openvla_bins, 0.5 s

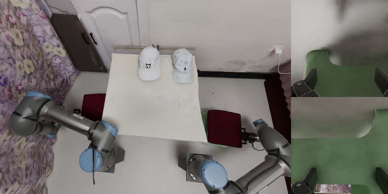R 810 353 1311, -87 1 49, -18 92 -34, 88. L -635 211 1418, 47 31 83, -1 -94 35, 88. Camera 1485, -4 -35 -94

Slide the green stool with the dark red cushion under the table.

69 121 134 136 120 167 255 162 131 136 128 128 129 255
